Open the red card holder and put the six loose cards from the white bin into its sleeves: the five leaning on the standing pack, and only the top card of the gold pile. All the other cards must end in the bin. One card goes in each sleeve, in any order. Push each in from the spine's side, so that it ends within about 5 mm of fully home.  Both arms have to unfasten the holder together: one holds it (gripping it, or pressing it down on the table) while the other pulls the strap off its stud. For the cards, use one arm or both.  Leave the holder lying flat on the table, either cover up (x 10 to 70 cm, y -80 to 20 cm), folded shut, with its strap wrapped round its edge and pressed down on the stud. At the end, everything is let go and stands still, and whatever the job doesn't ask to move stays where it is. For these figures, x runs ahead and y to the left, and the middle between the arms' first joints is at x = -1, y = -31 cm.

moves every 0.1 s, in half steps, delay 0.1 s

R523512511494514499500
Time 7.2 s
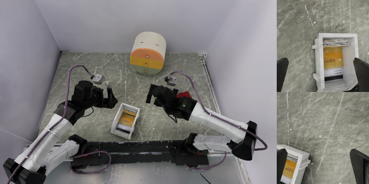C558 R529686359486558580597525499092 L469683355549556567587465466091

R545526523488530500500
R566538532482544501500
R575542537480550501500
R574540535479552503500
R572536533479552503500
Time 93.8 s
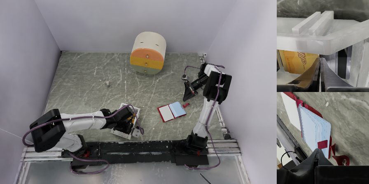C558 R580724374429565472560576524000 L488731330540591510466524409000

L523460538518494486500
L525460538520494485508
L525462538520494485500
L525464538518494486500
L521470533516496488500
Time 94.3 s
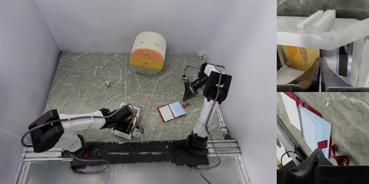C558 R580724374429565472560576524000 L489728332542590512467528410000

L515482524511496494500
L504494513507498497500
L499500504
hold
L498504498
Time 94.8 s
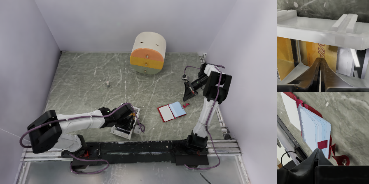C558 R580724374429565472560576524000 L491725336545587518470534411000

L497504495
L497504495
L497504495
L497504495
L497504495
L497504495
L497504495
L494504489512502498514
L491504480527500492508
L487506476540500488508
L493502477547498484500
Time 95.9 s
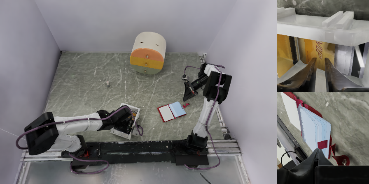C558 R580724374429565472560576524000 L489726332548585524467543416008

L501502494534492487500
L503506505522488489500
L504504513511486492500
L502510514507488493500
L502516512503490496500
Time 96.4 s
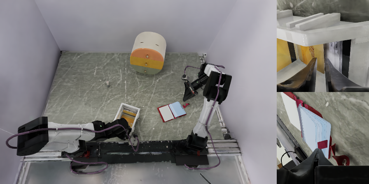C558 R580724374429565472560576524000 L489727331552577536470557423010

L501518508500492498500
L501522508500494500500
L499524508498494500500
L499522508498494500500
L499518510
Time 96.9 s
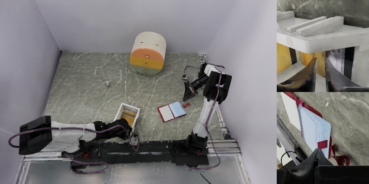C558 R580724374429565472560576524000 L490728332553576537471557423010

L500514512
L499514510
L499514506
L500514500
L500514498
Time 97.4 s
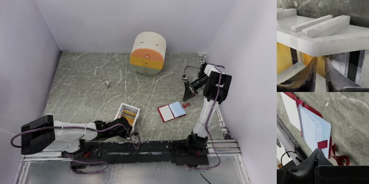C558 R580724374429565472560576524000 L490729333553576539474558423010

L498514498
L498514498
L496512497
L496508497
L498504498
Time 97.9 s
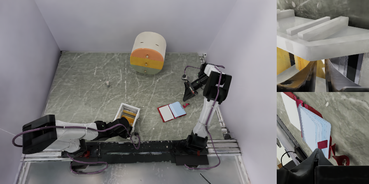C558 R580724374429565472560576524000 L490730333552576539473558423010

L498504498
L498504498
L498504498
L496504497
L496504497
L496504497
L496504497
L496504497
L496504497
L496498497
L496494497
L497488495495500503500
L495482493493500505500
L495476491487500506500
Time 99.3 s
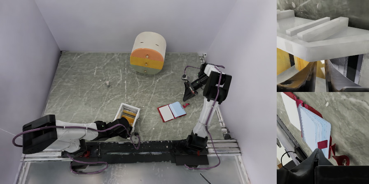C558 R580724374429565472560576524000 L490730333552576538473557422010

L495470491483500508500
L503466496488498502500
L508466499492498499500
L510470501
L513470506501498494500
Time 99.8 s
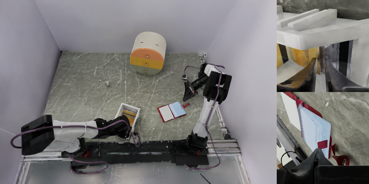C558 R580724374429565472560576524000 L487730330546583530468547418010

L519466511503498490500
L519466511503498490500
L519470511503498490500
L513478508503498492500
L506492503
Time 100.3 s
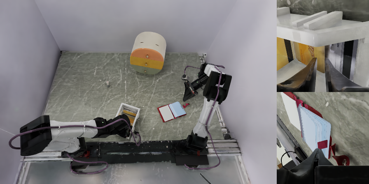C558 R580724374429565472560576524000 L490726331549581531471549418010

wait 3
L498506498
L497510495
L497516495
L497522495
L496526499
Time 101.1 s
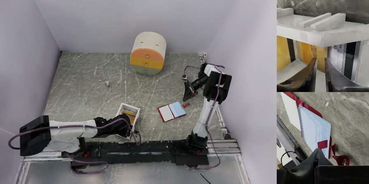C558 R580724374429565472560576524000 L490726332550581532472549418010

L496532499
L496530501
L498530502
L495524503
L495522505
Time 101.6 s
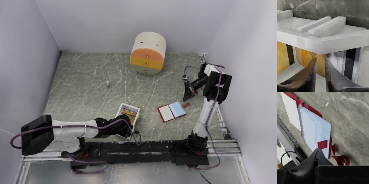C558 R580724374429565472560576524000 L491728332551580532473550418010

L493522507
L495522507
L495520503
L496518499501504504500
L496516497501506504500
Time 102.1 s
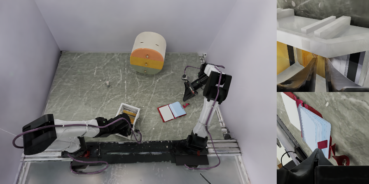C558 R580724374429565472560576524000 L490728333550580533474550417010

L496516497501506504500
L496516497501506504500
L496516497
L495514495
L496508497
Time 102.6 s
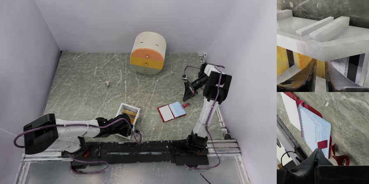C558 R580724374429565472560576524000 L490730333550581532472550418010

L498504498
L496504497
L496504497
L496504497
L496504497
L496504497
L496504497
L496504497
L496504497
L496504497
L496498497
L498490498
L497484495496500501506
L495478493495500503506
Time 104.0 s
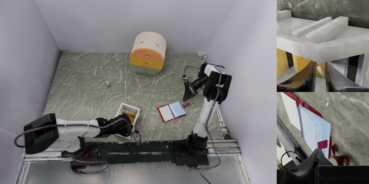C558 R580724374429565472560576523000 L490730333550580532472551419011

L494478489491500505507
L496480485489498505500
L501482490490498501500
L503488492490498499500
L505494497492498497500
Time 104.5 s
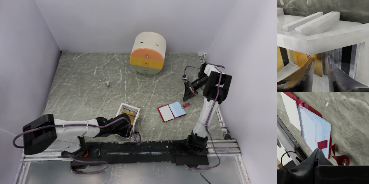C558 R580724374429565472560576523000 L489730331547584528469546417017

L506498499494498497500
L506498499494498497500
L506498499
L506498499
L507498497
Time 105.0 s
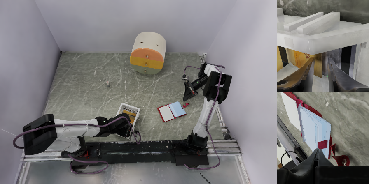C558 R580724374429565472560576523000 L489730332548584527469545416017

L505498497
L505496497
L505496497
L505496497
L503498496
hold
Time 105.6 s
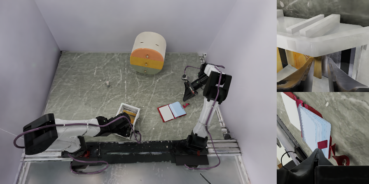C558 R580724374429565472560576523000 L489730331548584526470544415017

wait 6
L499498504
L499498504
L501498508508498499500
L502498512514498498500
L504498515517498496500
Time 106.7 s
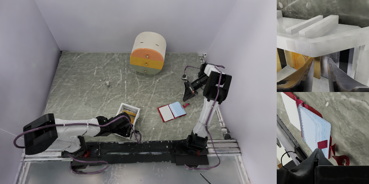C558 R580724374429565472560576523000 L489730331548584526470543415018

L503498519519498495500
L505498519519498493500
L505498521519498493500
L506496517517500494500
L504496515513500494500
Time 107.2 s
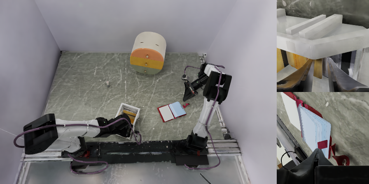C558 R580724374429565472560576523000 L489730332548582530472548417018

L504496513511500495500
L504496513511500495500
L504496513511500495500
L503496510509502495500
L503496507507502497500
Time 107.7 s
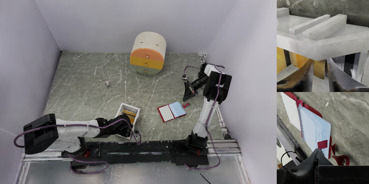C558 R580724374429565472560576523000 L490730334549580534473551418018

L502498502
L502498500
L500498500
hold
hold
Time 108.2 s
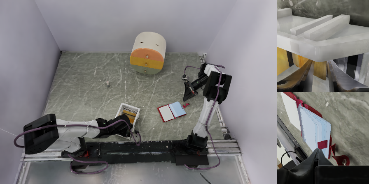C558 R580724374429565472560576523000 L490730334550579535472553420018

hold
hold
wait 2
L500496500
L500494500
L502492500
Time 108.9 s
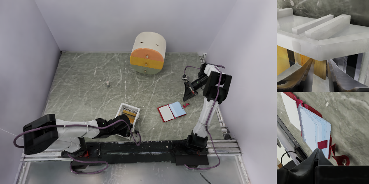C558 R580724374429565472560576523000 L490730334550579535472553420018

L502490500
L502492500
L504490503
L506490503
L506490503
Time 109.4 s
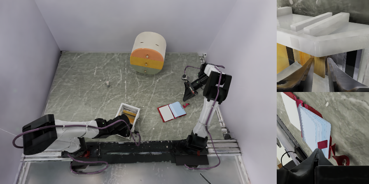C558 R580724374429565472560576523000 L489730334550580535472552420018

L508490501
L508490501
L510490501
L510490503
L510490503
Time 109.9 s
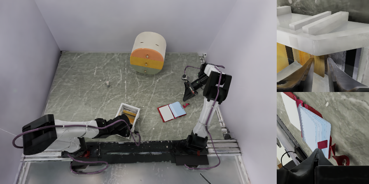C558 R580724374429565472560576523000 L489729334549580534472552420018

L506494501
hold
hold
hold
L504496501498502498500
L510492501499502494500
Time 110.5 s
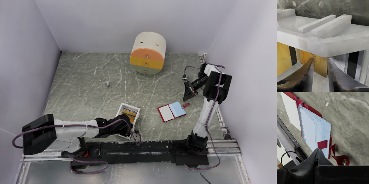C558 R580724374429565472560576523000 L490728334550579534472552420018

L511492508497502495500
L510492514494502497500
L510496516494500497500
L504506513494500501500
L499520504493502503500
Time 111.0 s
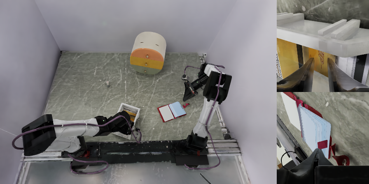C558 R580724374429565472560576523000 L493726336554578532473552419018

L498524502495500503500
L498516500
L498514500
L498512498
L497512493
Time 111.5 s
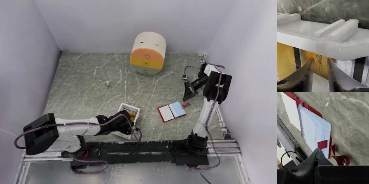C558 R580724374429565472560576523000 L492728335552580530472550418018

L495512489
L494512487
L492506489
L491500493
L483502490495494503500
L478508485493494507500
L480510485493494509500
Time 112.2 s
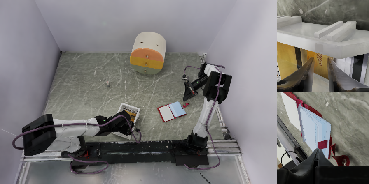C558 R580724374429565472560576523000 L492727334553580529471550418018

L482508483491494509500
L484504484491492509500
L484502484491492507500
L488502488493492505500
L489504492495494503500
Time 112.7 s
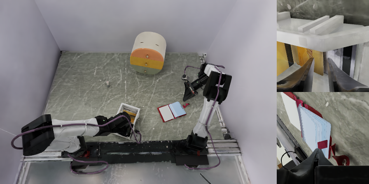C558 R580724374429565472560576523000 L490727331549583526469545416018

L492502497498494502500
L496502497
L496500499
hold
hold
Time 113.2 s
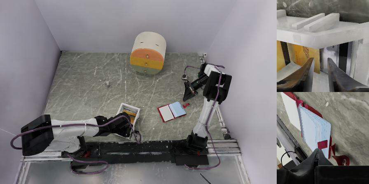C558 R580724374429565472560576523000 L489727330548584526469544415018

hold
hold
hold
L501506504
L503510508504500501500
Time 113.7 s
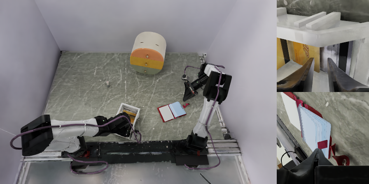C558 R580724374429565472560576523000 L489727331548584527471544415018

L503512510
L504516513512500498496
L506522515517502494500
L502524512517502496495
L501524510514502498500
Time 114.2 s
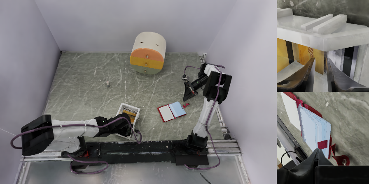C558 R580724374429565472560576523000 L490728332550581532473549417014

L501516510510502499500
L501516508508502501500
L495518505504504503500
L494520501503504505500
L492520501501504504500
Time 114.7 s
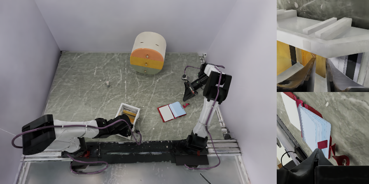C558 R580724374429565472560576523000 L491728333551579535475552418013

L492520499501504504500
L492518499
L498510500
hold
hold
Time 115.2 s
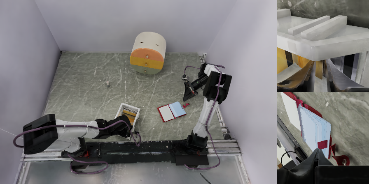C558 R580724374429565472560576523000 L490730333550579534473552419013

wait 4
L498502500
hold
L500504502
hold
L500504502
L498504502
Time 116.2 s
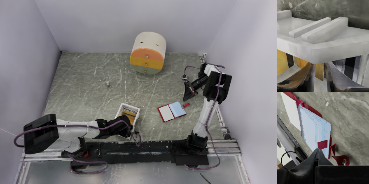C558 R580724374429565472560576523000 L491730333551579534472553420013

L498504502
L498504502
L496504499
L496502497
L496502497
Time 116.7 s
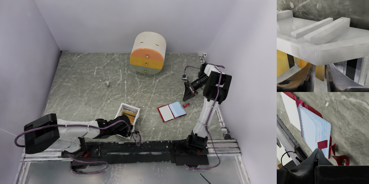C558 R580724374429565472560576523000 L491730334551579535473553420013

L496502497
L496502497
L496502497
L496502497
L496502497
L496502497
hold
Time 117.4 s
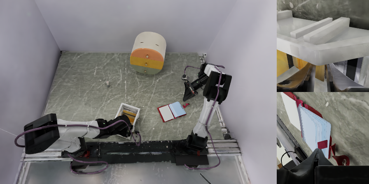C558 R580724374429565472560576523000 L491730334551579535473553420013

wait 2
L498498498500500502495
L498496498500500502495
L498492500500500502495
L500486500
L502482500502500500495
